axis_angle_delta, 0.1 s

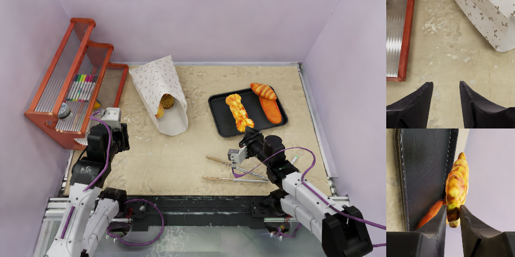R 287 -199 123, 77 50 -40, 33 22 92, 16. L 228 284 202, 85 -1 -53, -1 -100 0, 38. Camera -155 24 977, 47 -1 -88, -1 -100 0

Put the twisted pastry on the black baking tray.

right position: 1.6 -0.9 0.0; rotation: -0.02 -0.13 0.99 5.8; gripper: 0.0
left position: 0.0 0.0 0.0; rotation: -0.21 -0.82 -0.53 0.1; gripper: 3.8
